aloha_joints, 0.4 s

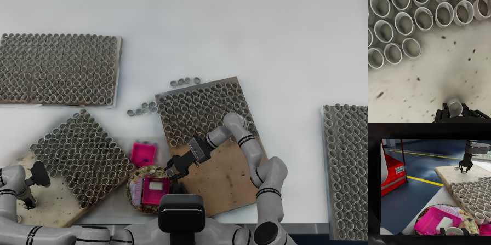R joints 58 108 -100 -39 -82 -92 -284, 264 54 140, -41 74 -54, 87 49 0, 35. L joints -6 -56 113 61 103 70 -102, 175 612 57, -9 20 -98, -91 -42 0, 28. Camera -16 -12 1341, 38 1 -93, -1 -100 -1
[-0.110, -0.980, 1.971, 1.064, 1.803, 1.220, -1.779, 0.43, 1.013, 1.891, -1.753, -0.679, -1.435, -1.604, -4.952, 0.53]

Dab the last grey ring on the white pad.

[-0.110, -0.980, 1.971, 1.064, 1.803, 1.220, -1.779, 0.36, 1.015, 1.892, -1.752, -0.678, -1.434, -1.611, -4.953, 0.42]
